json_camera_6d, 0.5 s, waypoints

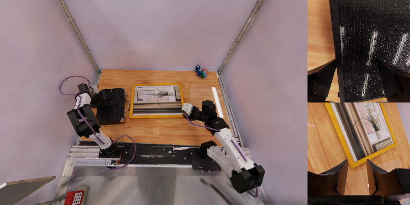R 204 61 875, -68 -21 71, 35 -93 7, 42. L -396 17 1028, 13 4 99, 97 -20 -12, 92. Camera 959, -2 -51 -86
{"right": {"position": [0.204, 0.061, 0.875], "rotation": [-0.647, -0.296, -0.703, 0.354, -0.933, 0.067], "gripper": 0.042}, "left": {"position": [-0.396, 0.017, 1.028], "rotation": [-0.191, -0.980, 0.062, 0.973, -0.198, -0.121], "gripper": 0.092}}

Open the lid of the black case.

{"right": {"position": [0.204, 0.061, 0.875], "rotation": [-0.647, -0.295, -0.703, 0.353, -0.933, 0.066], "gripper": 0.043}, "left": {"position": [-0.411, 0.005, 1.000], "rotation": [-0.194, -0.978, 0.075, 0.971, -0.202, -0.125], "gripper": 0.090}}
